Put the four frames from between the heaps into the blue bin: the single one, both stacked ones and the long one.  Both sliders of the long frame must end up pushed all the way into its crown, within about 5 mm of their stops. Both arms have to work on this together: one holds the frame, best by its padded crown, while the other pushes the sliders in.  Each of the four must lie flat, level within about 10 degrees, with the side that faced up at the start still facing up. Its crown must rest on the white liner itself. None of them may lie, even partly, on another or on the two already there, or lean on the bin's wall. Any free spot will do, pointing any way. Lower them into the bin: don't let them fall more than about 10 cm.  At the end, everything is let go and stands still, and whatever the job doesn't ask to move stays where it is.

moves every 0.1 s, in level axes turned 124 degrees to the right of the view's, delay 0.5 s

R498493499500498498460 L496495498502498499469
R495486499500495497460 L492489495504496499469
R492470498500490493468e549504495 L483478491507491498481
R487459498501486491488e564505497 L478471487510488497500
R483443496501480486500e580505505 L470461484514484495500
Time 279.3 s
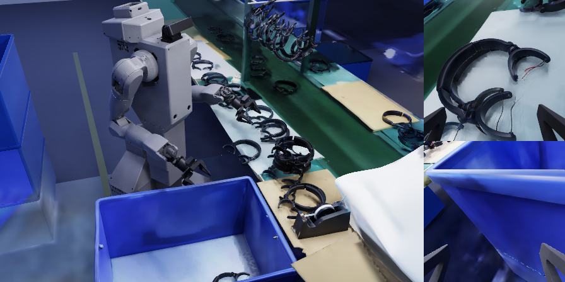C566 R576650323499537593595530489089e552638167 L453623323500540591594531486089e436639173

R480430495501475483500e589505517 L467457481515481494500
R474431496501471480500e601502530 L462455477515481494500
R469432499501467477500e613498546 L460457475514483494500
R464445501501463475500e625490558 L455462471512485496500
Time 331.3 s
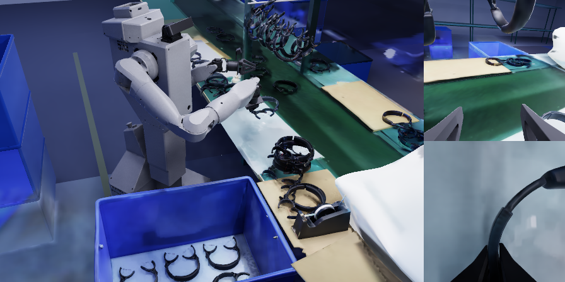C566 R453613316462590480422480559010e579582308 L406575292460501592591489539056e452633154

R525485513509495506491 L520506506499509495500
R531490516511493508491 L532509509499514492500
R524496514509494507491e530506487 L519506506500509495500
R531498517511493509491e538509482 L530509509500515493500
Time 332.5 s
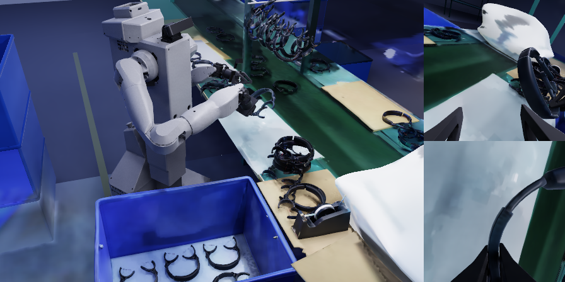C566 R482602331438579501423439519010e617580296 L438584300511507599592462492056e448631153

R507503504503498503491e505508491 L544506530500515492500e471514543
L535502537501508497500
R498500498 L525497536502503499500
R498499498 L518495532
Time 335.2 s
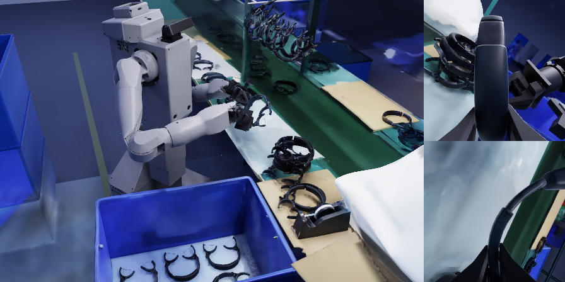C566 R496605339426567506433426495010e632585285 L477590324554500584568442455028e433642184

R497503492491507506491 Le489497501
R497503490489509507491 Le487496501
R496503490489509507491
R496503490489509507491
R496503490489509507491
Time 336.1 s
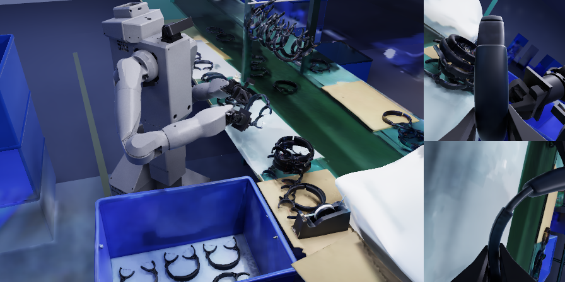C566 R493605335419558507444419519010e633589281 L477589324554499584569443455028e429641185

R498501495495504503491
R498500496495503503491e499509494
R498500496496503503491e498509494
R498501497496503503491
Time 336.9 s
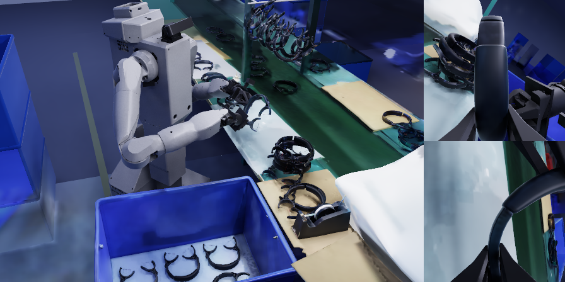C566 R491605330413549510460419543010e634596276 L478590324555500584568443455028e427640185

R499500500499500500538
R500500500500500500538
R500501500500500500530
R501502500500500499510
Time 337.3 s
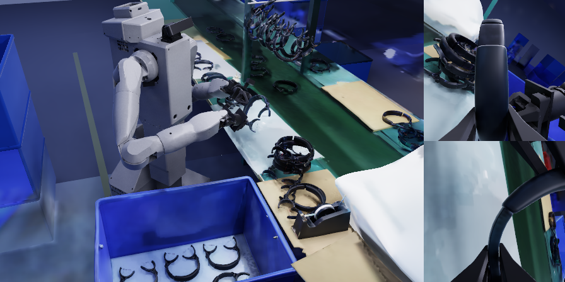C566 R491606330413548510462420546010e634597275 L477590324554499584569443455028e427640185

hold
hold
hold
R506497496
R511492493
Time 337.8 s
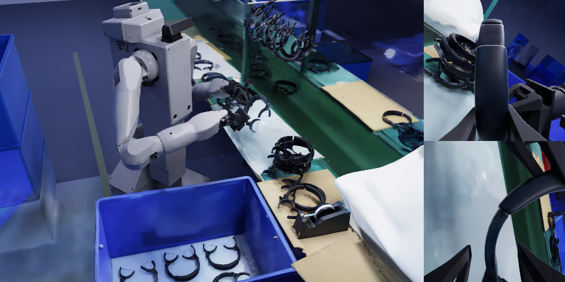C566 R490605330412547510462420546046e634597274 L477590324554500584569443455028e427640185

R518480491500502500500
R523470492500504499500
R507457508500508498500
R489448526501513497500
R475441533501515498500
R472440529501513498500e459489542
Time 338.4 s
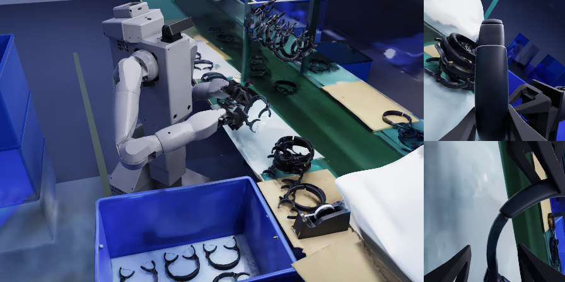C566 R493602327412547511463420547046e636595274 L477590325554500584569442456028e427640185

R475455525501510498500e462491535
R475468523501508499500
R476495516499504499500
R477508514
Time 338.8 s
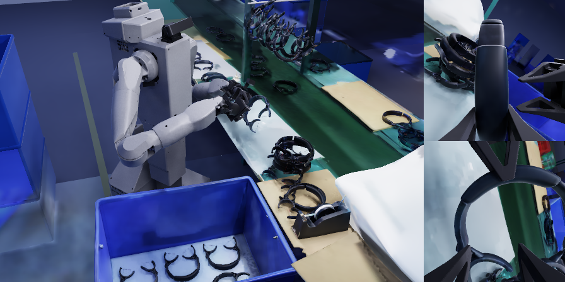C566 R493584335418551525468422554046e634589280 L477590325554500584569442456028e427640185

R481514510
R484514508
R491506504
R497501502
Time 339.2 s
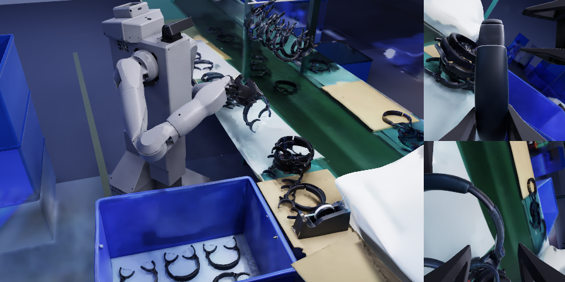C566 R484571344423553535473422557046e621586291 L477590325554500584569442456028e427640185

R499499501501500500460
R500499501501500500460
R500500500500500500468
R500500500500500500488
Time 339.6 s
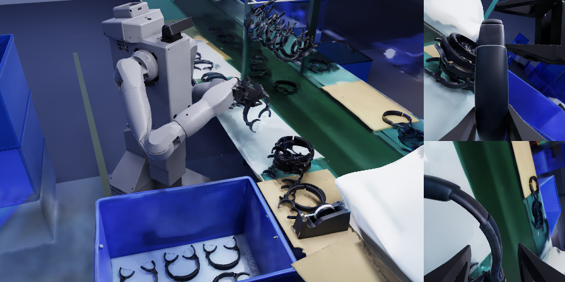C566 R478576347423553535473423557046e616588294 L477590325554500584569442456028e427640185

R500500500500500500489
R500500500500500500489
hold
hold
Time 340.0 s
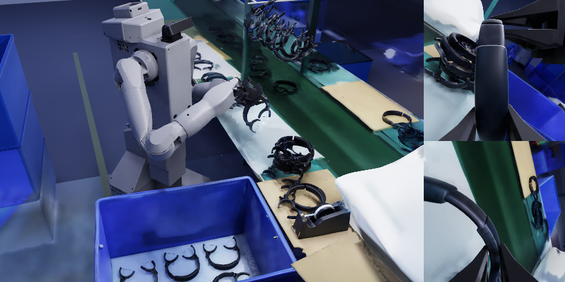C566 R478576348423553535473423557012e615588294 L477590325554500584569442456028e427640185

R499500499502498499490
R498500498503497498490
R497499495505495497490
R495498493507493495490
R494499491509492494490
R494498490510492493490
R494499490510491493490
R495500490510491493490
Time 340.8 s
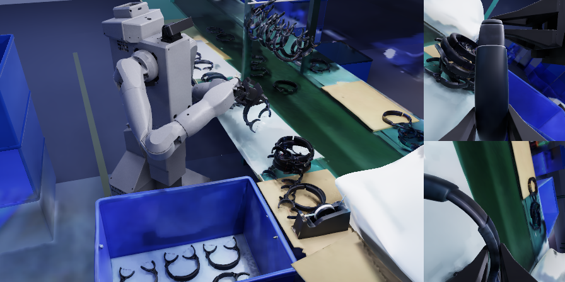C566 R478576348423553535470421553012e615586295 L477590325554500584569442456028e427640185

R495500490510491493490
R496500490509492493490
R497501491507493494490e498496503
R497501493506495496490e498499502
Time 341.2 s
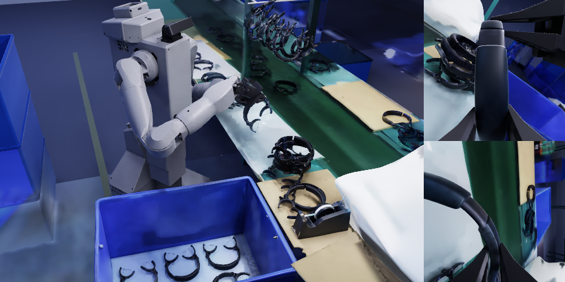C566 R476576345424555534459418540011e616583297 L477590325554500584569442456028e427640185

R497502494504496497490
R498500495504496497490
R498502495504496497490
R498501495503497497490
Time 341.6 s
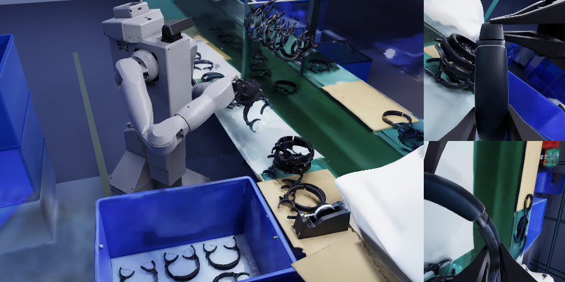C566 R474576342425557533448418524011e615579298 L477590325554499584568442456028e427640185

R498501496502498498490
R499502496
R499502497
R499502497
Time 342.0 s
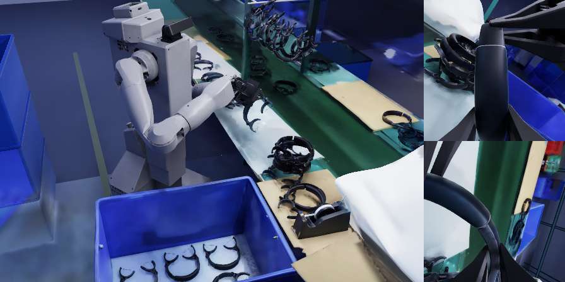C566 R474576340426558533444419516011e615578299 L477590325554500584569442455028e427640185

R499502497
R499502497
R499502497
R499502497
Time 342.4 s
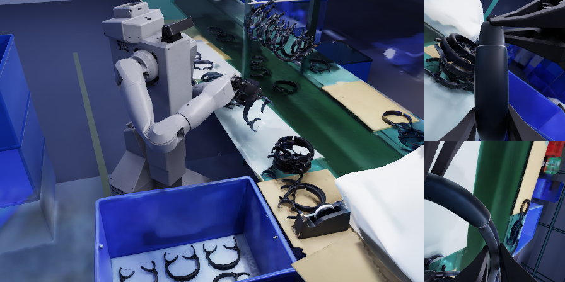C566 R473576340426558534443419513011e615577299 L477590325554500584568442455028e427640185

R500502498
R500502498
hold
L500500500500500500530
L500500501500500500530
L500499501500500500526
R500494505 L500500500500500500507
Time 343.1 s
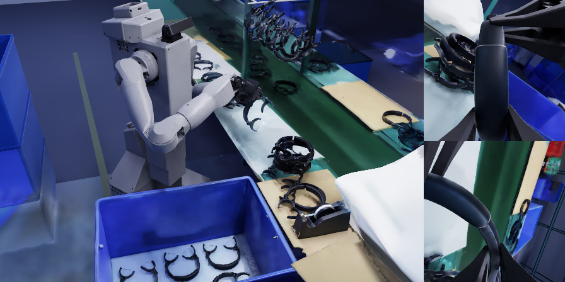C566 R473576340426558534442419513011e615577299 L477590324554500584568442455028e427640185

R500494506
R500496504
R500499502
R505499508
R509499514
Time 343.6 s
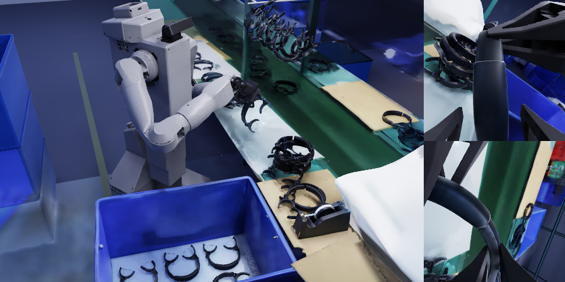C566 R473578338426560532441421513011e615577299 L477590324554500584568442455056e427640185

R521502525499501498490
R532505533498502495490
R551512532497506488490
R563517527495509482490
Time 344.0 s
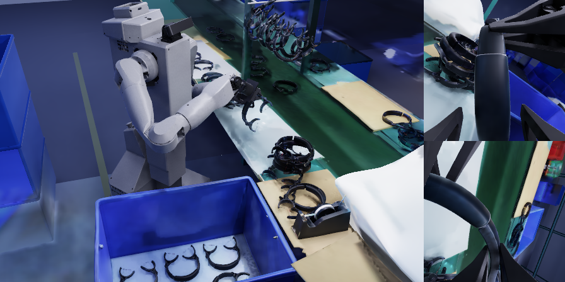C566 R473577339426559532441420513011e616577299 L477590324554500584568442455056e427640185

R567519522494509479490
R566518521494509478490e518486493
R566518521494509478490e515490493
R565520520494509479490
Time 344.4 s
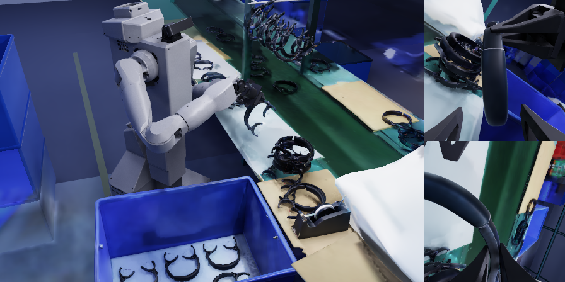C566 R482579347430564531437423515011e619575298 L477590324554500584568442455056e427640185

R565522519493509479490
R568519521494509478490 Le495498501
R567517521494509479490 Le494498501
R566517520494509481490
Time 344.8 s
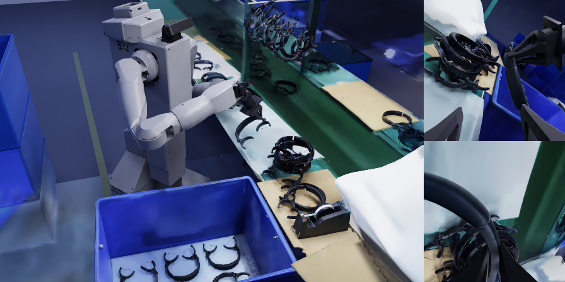C566 R511588356460586532419450532011e628568295 L477590324554500584568442455056e427640185

R566519520495509485490
R567520519497509488490e518485489
R568521518498509492490e522486484
R569516520499509496490
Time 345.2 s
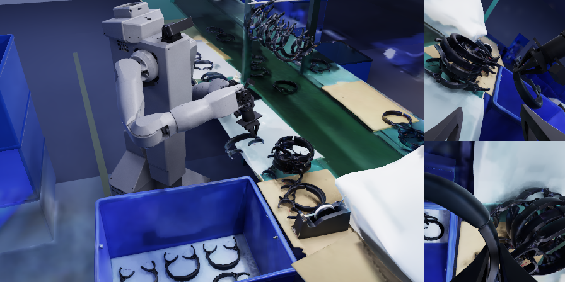C566 R537598363492596525413481545011e632564293 L477590325554500584569443456056e427640185

R568513521500509499490
R570520519500509499490
R570524516499509499490
R569526515499510499490
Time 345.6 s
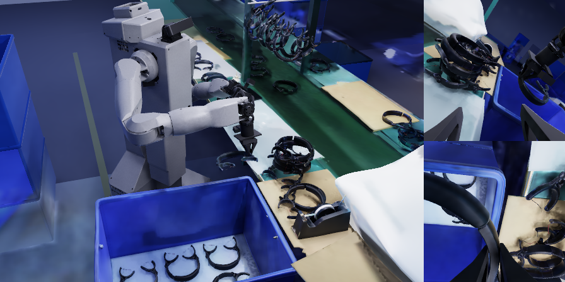C566 R561608370512598519417499555011e637561289 L477590325554500584569443456056e426640185

R569525515499510499490
R568524515499509499490
R567528510499507499490
R565532505499506499490
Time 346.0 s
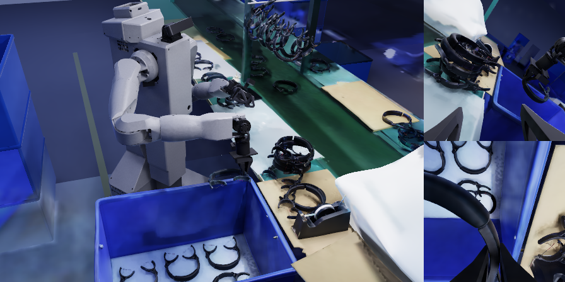C566 R587612379513597519424498565011e645560283 L477590325554500584569443456056e426640185

R560541493499504499490
R556549484498501499490
R549554472498498499490
R544555468498497499490
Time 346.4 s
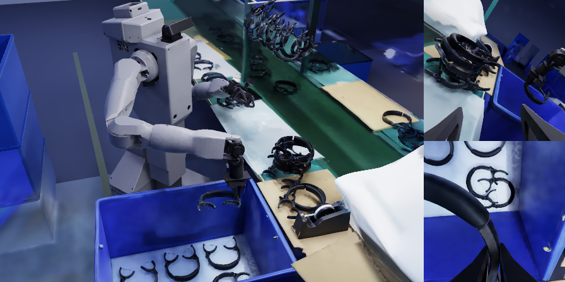C566 R612622386515597517431498573011e649562277 L477590325554500584569443456056e426640185

R544555465498497499490
R543554466498496499490
R541554466498496499490
R543554466498496499490e508516476
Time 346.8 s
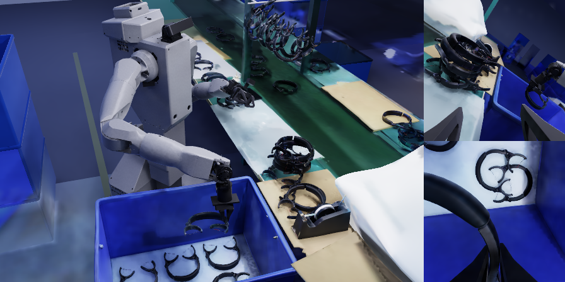C566 R633638383516597518432497574011e653566271 L477590325554500584569443456056e426640185

R541555466498495499490e506518479
R540560465497493500490
R534566466494487500490
R528567470493481500490
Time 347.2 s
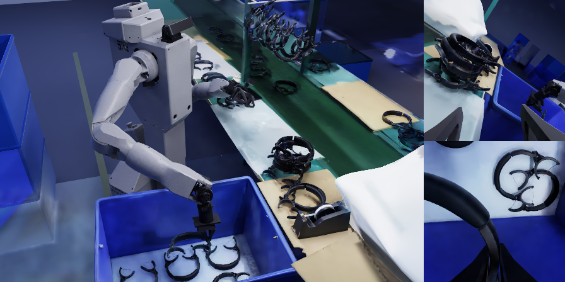C566 R647659372514597519427497569011e658570261 L477590325554500584569443456056e426640185

R515561482493477501490
R503556491492475501490
R497553497492474502490e467534526
R497552498492473502490e460538528
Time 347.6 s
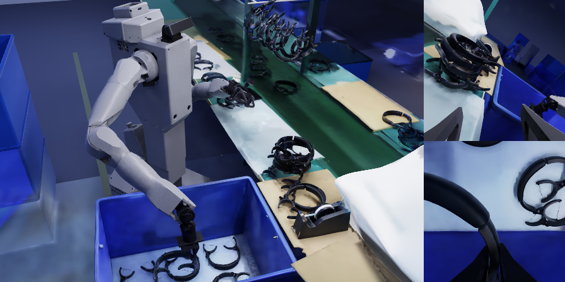C566 R662681360511598518419498559011e658576257 L477590325554500584569443456056e426640185

R498550495492476502490
R503551488491477500490e448541529
R502539492493481499490e451538523
R499529497496486500490e451535519
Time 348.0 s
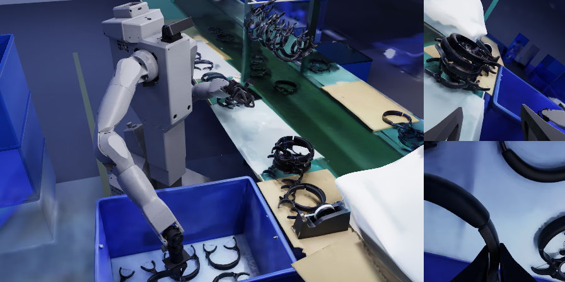C566 R666704355504599512404501526011e651586261 L477590325554500584569443456056e426640185

R497518498497492500533e468523512
R496509498499498499533
R499502500500500499527
R506498499500501499507e501500499
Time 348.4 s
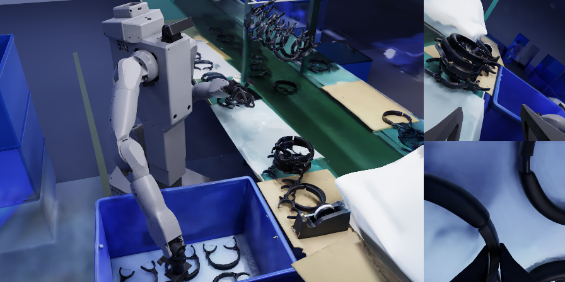C566 R667719353499600504400499500011e638597270 L477590325554500584569443456056e426640185

R508498498
R503500498
R502501498
hold
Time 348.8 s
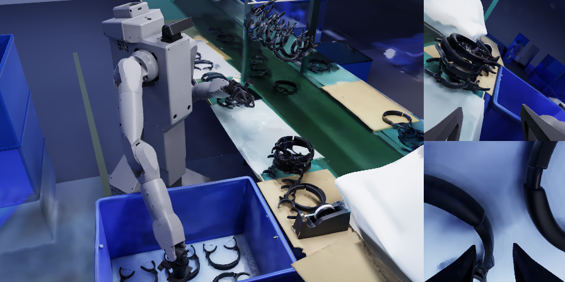C566 R664724353497600503400498493042e628603274 L477590325554500584569443456056e426640185

hold
hold
hold
hold
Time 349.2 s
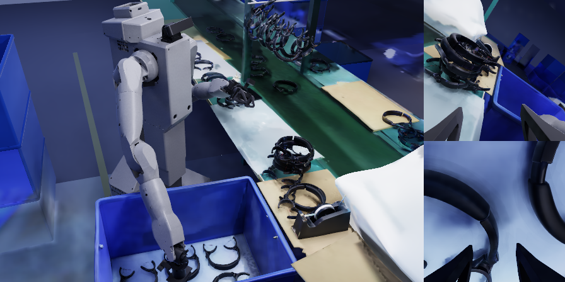C566 R666722353499600503400499493043e629603274 L477590325554500584569443456056e426640185

hold
hold
hold
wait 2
R501494499501500500500
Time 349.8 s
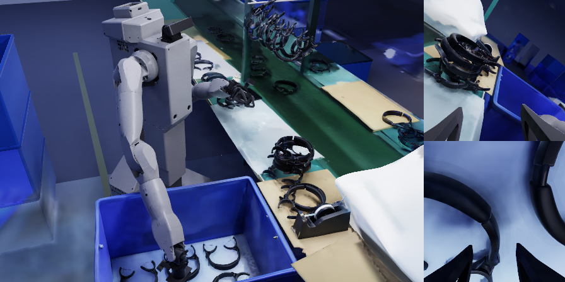C566 R666723353500600503400500493043e630603273 L477590325554500584569443456056e426640185

R501487500
R503473499503500502500
R510461501505501500500
R509446501507501501500e553464463
R508438500507500500500e552461459
R506439498507500500500e546462462
R506443495506500500500e539463466
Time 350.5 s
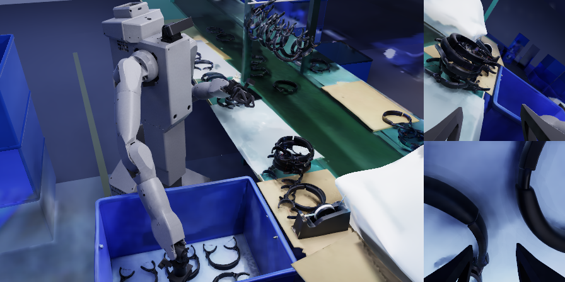C566 R664720352499600503400500492043e637598269 L477590325554500584569443456056e426640185

R506455496505501500500e528470474
R506467500504501500500e518479484
R504483503
R500495502
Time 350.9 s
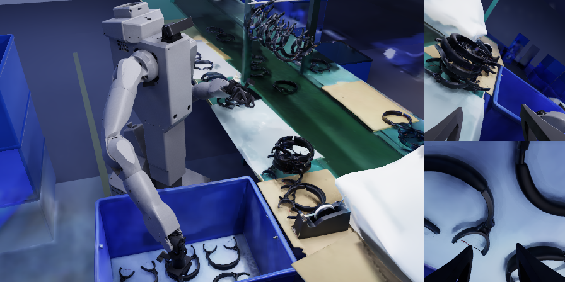C566 R665703355498599511400499493043e651588260 L477590325554500584569443456056e426640185

R497500500
hold
hold
hold
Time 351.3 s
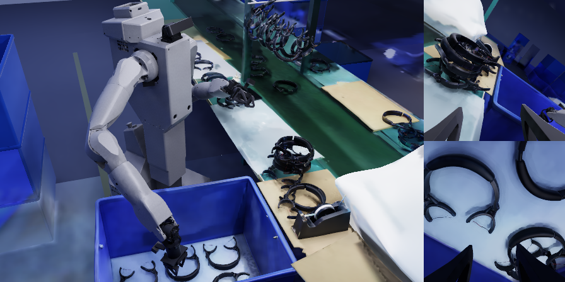C566 R668690353499599516400500494043e659580253 L477590325554500584569443456056e426640185

hold
hold
hold
hold
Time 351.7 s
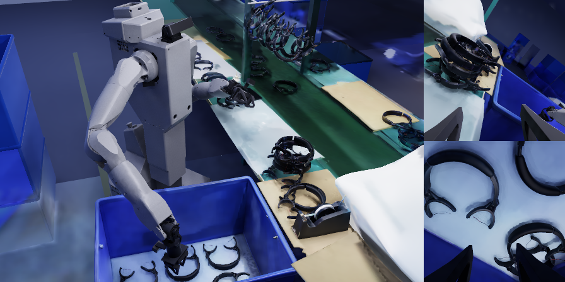C566 R667690354499599516400500494043e659579253 L477590325554500584569443456056e426640185

hold
hold
hold
hold
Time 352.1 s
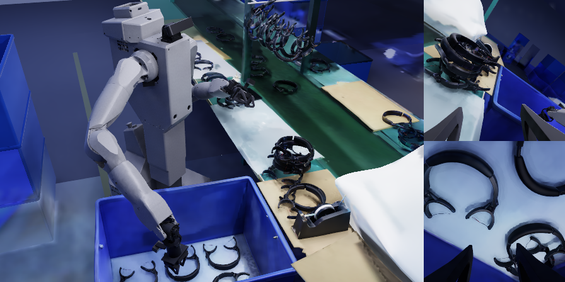C566 R667690354499599516400500493043e659579253 L477590325554500584569443456056e426640185

hold
hold
hold
hold
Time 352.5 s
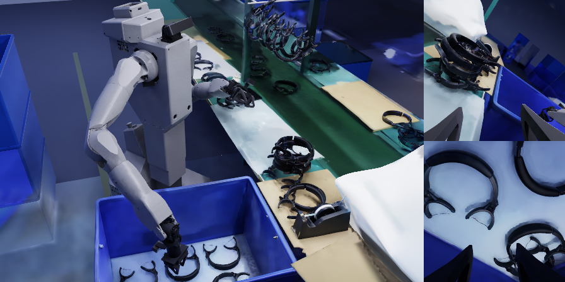C566 R667690354498599516400500493043e659579253 L477590325554500584569443456056e426640185

hold
